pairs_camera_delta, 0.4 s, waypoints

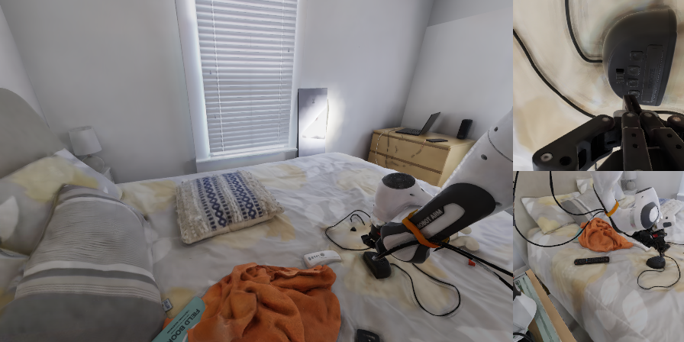R 437 279 732, 23 75 62, -97 16 16, 0. Camera 600, -2 -92 -38

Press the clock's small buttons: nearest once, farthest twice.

position x=+1 y=-5 z=+11 rotation rx=-1.3 ry=-0.4 rz=-0.2 grip=+1
